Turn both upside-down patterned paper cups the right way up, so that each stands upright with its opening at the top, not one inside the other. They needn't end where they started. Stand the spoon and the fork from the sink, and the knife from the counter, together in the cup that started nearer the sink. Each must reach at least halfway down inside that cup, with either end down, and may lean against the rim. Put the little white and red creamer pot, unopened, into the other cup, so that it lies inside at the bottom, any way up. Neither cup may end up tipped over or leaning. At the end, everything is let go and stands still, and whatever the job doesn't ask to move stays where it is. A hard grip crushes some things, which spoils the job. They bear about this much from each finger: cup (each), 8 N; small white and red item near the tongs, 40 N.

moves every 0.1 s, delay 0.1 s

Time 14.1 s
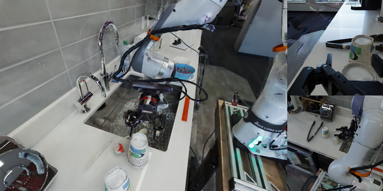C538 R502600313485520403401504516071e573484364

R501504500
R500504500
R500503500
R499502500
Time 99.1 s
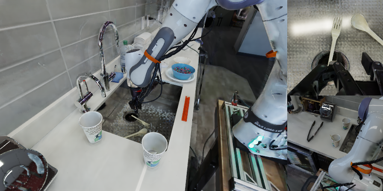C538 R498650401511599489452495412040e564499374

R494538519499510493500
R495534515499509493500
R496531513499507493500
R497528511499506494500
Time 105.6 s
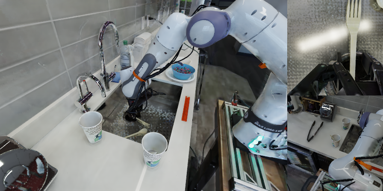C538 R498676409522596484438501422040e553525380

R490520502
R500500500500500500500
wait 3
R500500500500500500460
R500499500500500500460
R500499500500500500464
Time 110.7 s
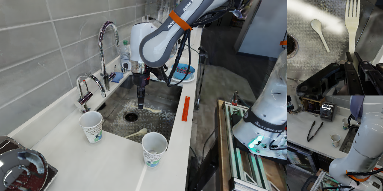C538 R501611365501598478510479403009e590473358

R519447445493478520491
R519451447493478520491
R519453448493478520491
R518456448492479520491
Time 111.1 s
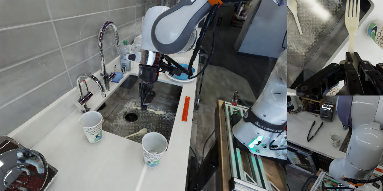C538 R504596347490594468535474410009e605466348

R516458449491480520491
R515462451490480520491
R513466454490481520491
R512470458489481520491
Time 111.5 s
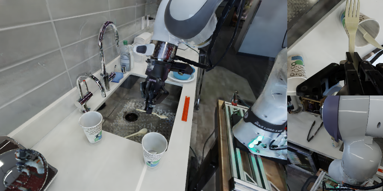C538 R506586332483588457555472421009e615464342

R510473461489482521491
R509478465488482521491
R507481468488482521491
R506485473488482521491
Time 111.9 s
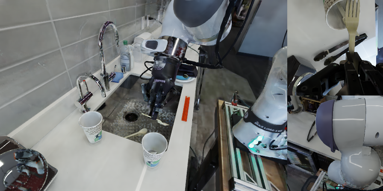C538 R509577317478577440576475440009e622464340

R504488476489482521491
R503492481489483521491
R501496484489483521491
R500501489490482521491
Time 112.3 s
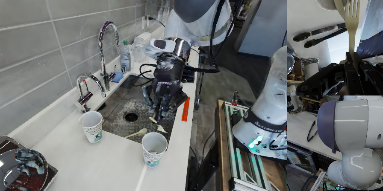C538 R511573309479565427590483459009e622464341

R498506493490482521491
R495518499492486517491
R492529503494491514491
R491540507496496509491
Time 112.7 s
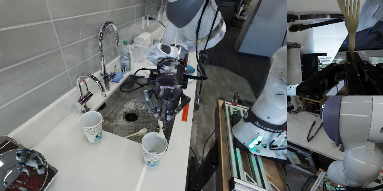C538 R513575307483557420597494475009e617464343

R491543508497498506491
R490536508498500505491
R489532508499502505491
R488528508500503505491
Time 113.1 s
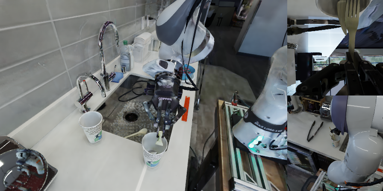C538 R514586307485554417598495480009e607465347

R488525509501503505491
R489523510501503504491
R489521510501503504491
R489517510501503504491
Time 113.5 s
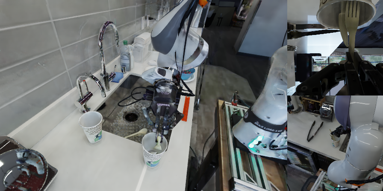C538 R514592308486553417598495480009e601467349

R489516509502504505491
R490516509502504505491
R491516509502504505491
R491516509502503504491
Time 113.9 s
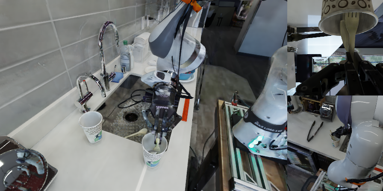C538 R514595308485553417598496480009e598468350

R491514508502503504491
R491511508502503504491
R491509508502503504491
R491507508502504504491
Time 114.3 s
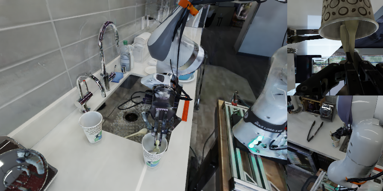C538 R514597309486553416598496480009e597469350

R491507508502504504491
R491507508502504504491
R494506506501503503491
R497504504
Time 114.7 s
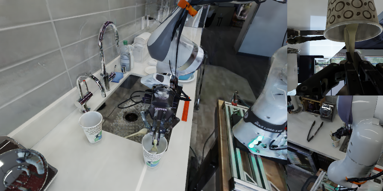C538 R512598310482554418597498478009e596469350

R499502502
hold
hold
R501499498
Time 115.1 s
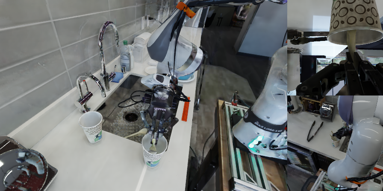C538 R511599311481554418597499477009e595469351

hold
hold
hold
hold
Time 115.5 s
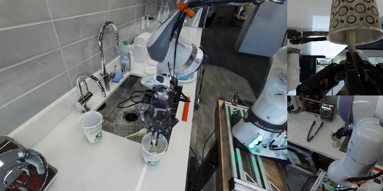C538 R511599311481554418597499477009e595469351

R501499500500500500523
R501499500500500500523
R501499500500500500522
R501499500500500500512
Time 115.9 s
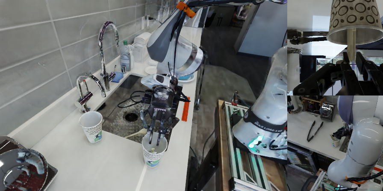C538 R511599311481554418597499477024e595469351

hold
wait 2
R503494508
R505488516
R507485526504502497500
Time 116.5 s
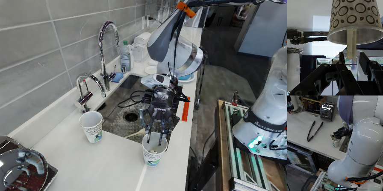C538 R511598311480554418597500476032e596469351

R511483532507504494500
R513490534512506489500
R514499535517508486500
R513509537520509483500
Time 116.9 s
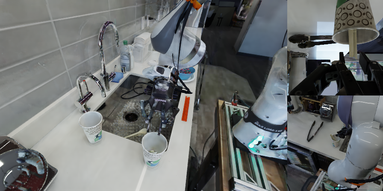C538 R512596322479562425595496470032e602467350

R512517538521509482500
R510523538521509482508
R507528538521509483508
R505523529516506486506
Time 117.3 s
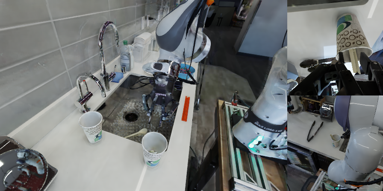C538 R514600332482577439591489460038e605466349

R502527528515506487500
R499532530515507487500
R497532528514507487500
R494535528513507487500
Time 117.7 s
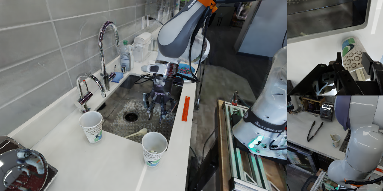C538 R515607342488587453587486452041e603466349

R490538529514508487500
R488538530513508488500
R486542530513508488500
R484544531513509489500
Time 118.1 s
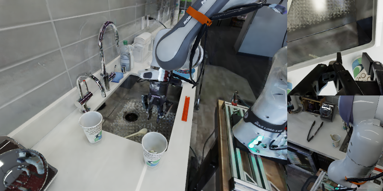C538 R514616351495594467580484442041e595470352

R482546533514510489500
R480549531514510489500
R479550530513510490500
R477551529513510490500
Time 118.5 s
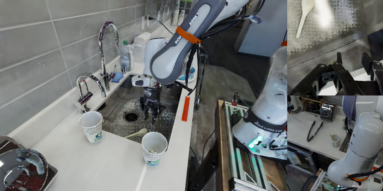C538 R511627359501598479572484433041e584475354

R481542524511508492500
R479543523511508493500
R478544524511509494500
R476548525512510494500
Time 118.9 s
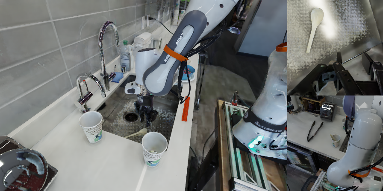C538 R506637365506599487565486425041e573483354

R479542522511508495500
R477544521511508495500
R475546520511509495500
R473546520512510496500
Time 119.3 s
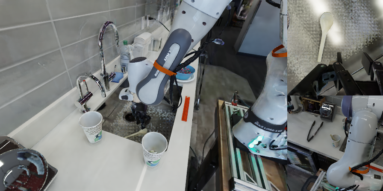C538 R502646368509599492558489419041e565490353

R476542519511508496500
R479539516510507497500
R481534514509506497500
R483530513508505498500
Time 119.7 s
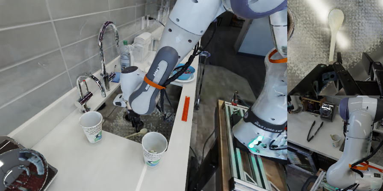C538 R496656370511599498550493414041e557499350

R485526513508504498500
R488522512507503498500
R490519512507502498500
R492517511507502498500
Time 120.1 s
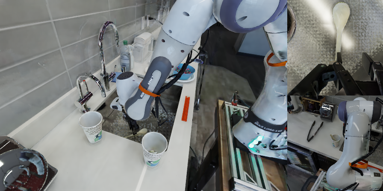C538 R492661371511599500546495411041e554505349

R493517511507502497500
R493516510506502497500
R494516510506502497500
R497513510505501497500
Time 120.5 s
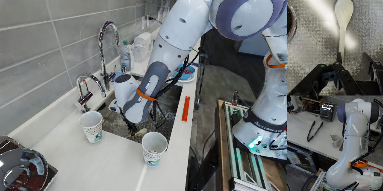C538 R490664372511599502544497410041e552508348

R499510510505500497500
R500508509505500497500
R501507509505499497500
R501506508505499497500
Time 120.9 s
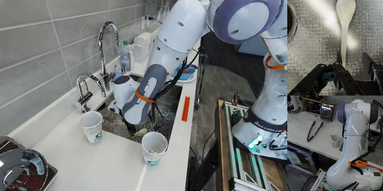C538 R489665372511599502543498410041e551510347

R501506508504499497500
R501506506503500497500
R501505504502500498500
R501503503
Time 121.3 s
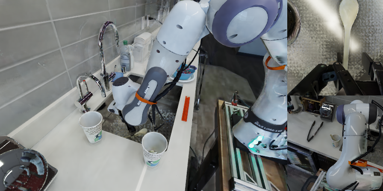C538 R490666374512599506543500410041e551511346

hold
hold
R500498499
R500498499
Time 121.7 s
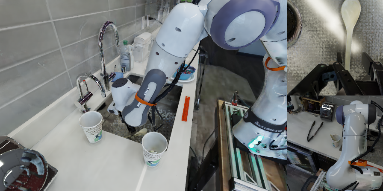C538 R489667374513599507543500410041e550512346

R501498499
R501498499
R501498499
R501498499
R501498499
R501498499
R501498499
R501498499
R501498499
R501498499
R501498499
R502499499
R502499499
R502500499
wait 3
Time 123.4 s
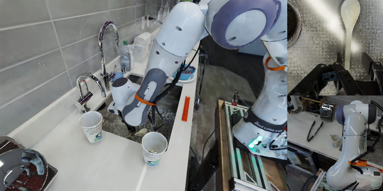C538 R490667374513599507543500410041e550512346

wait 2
R498503500
R498506501
R497507501
R497509502
R496512503500501500500
R496513503
R495516503
R494518503
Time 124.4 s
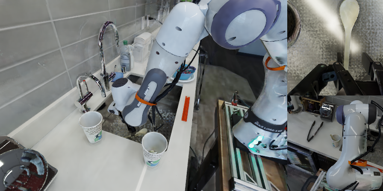C538 R490667374514599506543500410041e550512346

R493517503
R492518503
R491519504
R490518504
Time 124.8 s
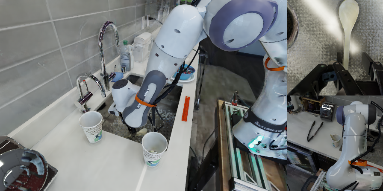C538 R491669374514599506543499410041e550513346

R490519504
R490520504
R491519503
R491520503
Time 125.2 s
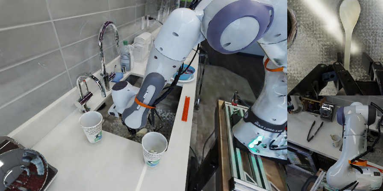C538 R491671374515599506543499410041e549515347

R490520503
R490519504
R490519504
R490519504
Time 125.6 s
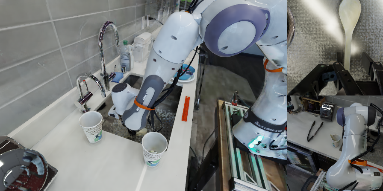C538 R491674374516599506543499410041e548517347

R490519504
R489519504
R489519504501501503500
R490519504501501503500
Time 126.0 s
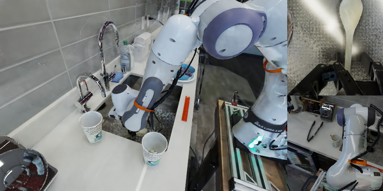C538 R491675374516599506543498410041e548518347

R490519504
R490520504
R500500500500500500500
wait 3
R500500500500500500460
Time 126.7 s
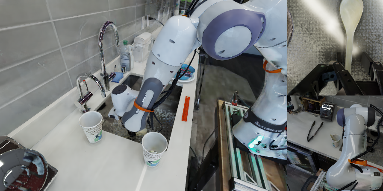C538 R491676374516599506543499410041e547519347

R501499500500500500460
R500499500500500500463
R501499501500500500474
R500500501500500500484
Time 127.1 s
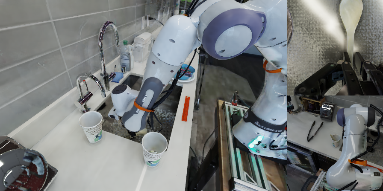C538 R491675373516599506543498410013e548519347

R501501501500500500491
R500494501500500500491
R500487501500500500490
R499470501
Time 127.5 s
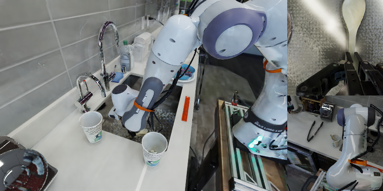C538 R491675373516599506543498410010e548518347

R500455501
R501460501
R503472502
R505486502
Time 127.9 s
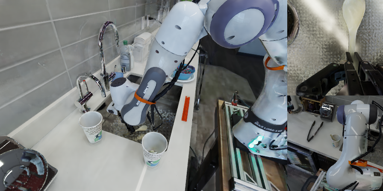C538 R490666373515599505543498410010e550512347

R506497503
R505501503
R502501504
R500500503
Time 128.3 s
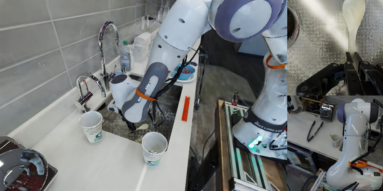C538 R491663373516599504543497410010e552509347

R498500502
R498500501
hold
hold
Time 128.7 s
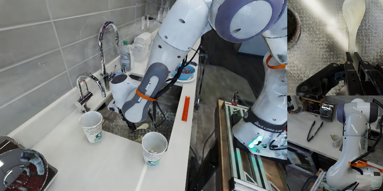C538 R491663374516599505543498410010e552509347

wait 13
R500498500497498502490
R501494499494496504490
R507480497488491508490
R513465494483488511490
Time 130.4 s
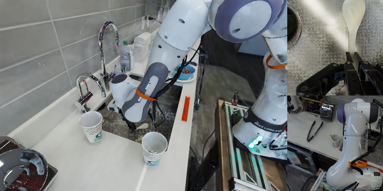C538 R491663374514599503545497411010e553506350

R524443489480487512490
R533426484480487512490
R529436484486490510490
R533433477488490509490
